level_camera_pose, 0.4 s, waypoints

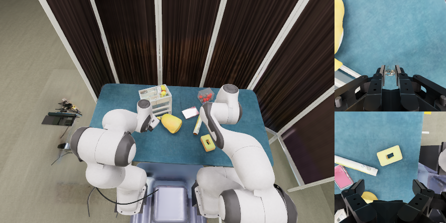R 288 939 515, 0 100 0, -4 0 -100, 85. L -132 1119 575, -4 100 5, -59 2 -81, 18. Camera 1241, 1 84 54, 100 -1 0
R572735379500600500496500400085 L467780394496600505441502419018

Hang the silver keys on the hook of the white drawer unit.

L484757412492598517409500458000
